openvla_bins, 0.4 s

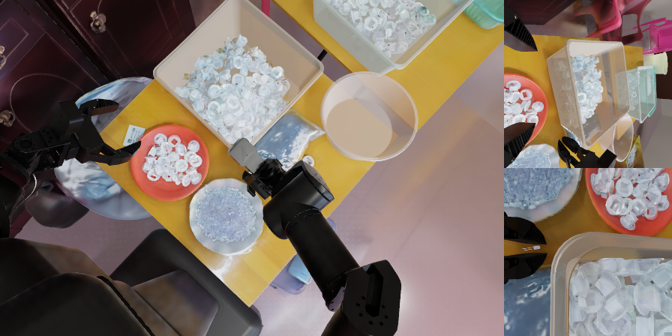R -2 12 1071, -30 -11 95, 66 -74 13, 12. L -261 -97 910, 68 -32 66, 53 83 -14, 94. Camera 1071, 0 -18 -98

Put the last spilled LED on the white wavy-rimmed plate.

128 127 126 128 127 126 30 128 128 128 128 128 128 255
